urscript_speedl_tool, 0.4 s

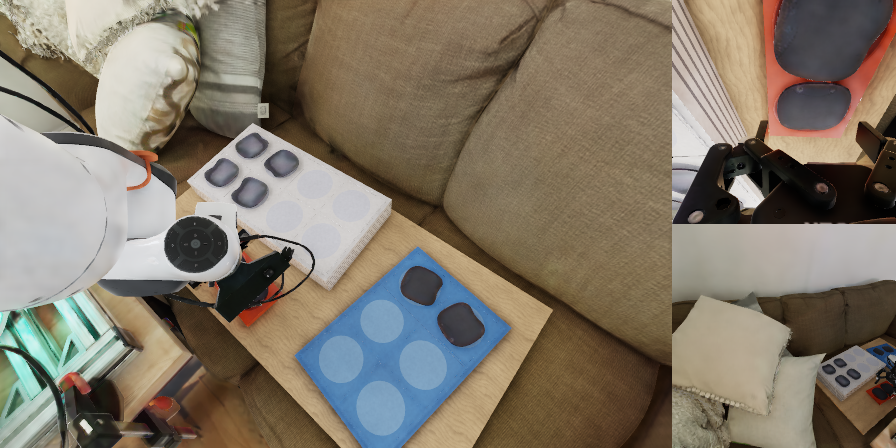R -312 649 303, -31 89 34, -71 2 -70, 87. Camera 880, -9 86 50, 99 11 0

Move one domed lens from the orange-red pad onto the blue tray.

speedl(in_tool([-0.009, 0.000, 0.000, 0.00, 0.67, 0.00]), a=5)
rq_move(0)
